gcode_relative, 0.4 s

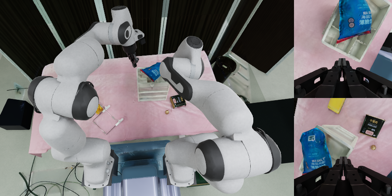R 423 -184 321, 20 16 -97, -82 -51 -25, 1. L 497 24 327, -20 -16 -97, -82 -51 25, 1. Camera -161 -29 1145, 47 -2 -88, -2 -100 1

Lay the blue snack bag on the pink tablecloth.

T1 G91 G1 X15.8 Y10.5 Z-8.5 A0.5 B-2.3 C5.3 S0.0
T2 G91 G1 X27.7 Y-36.8 Z-10.1 A-0.8 B2.4 C5.6 S0.0
